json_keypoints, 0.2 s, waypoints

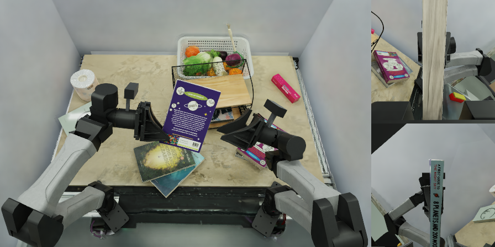R 162 -97 298, 19 93 30, 76 5 -65, 60. L 150 75 297, -3 -99 -14, -76 -6 64, 17. Camera -158 14 939, 49 0 -87, 1 -100 1
{"right": {"points": [139.2, -208.7, 262.1, 131.6, -98.7, 324.1, 192.4, -94.3, 271.9]}, "left": {"points": [154.5, 193.6, 313.9, 136.3, 73.7, 308.8, 164.4, 76.1, 285.2]}}

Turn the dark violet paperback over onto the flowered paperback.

{"right": {"points": [141.2, -207.6, 263.9, 133.3, -97.5, 325.8, 194.3, -93.3, 274.3]}, "left": {"points": [154.3, 193.9, 314.6, 142.5, 74.5, 304.4, 157.9, 75.8, 291.6]}}
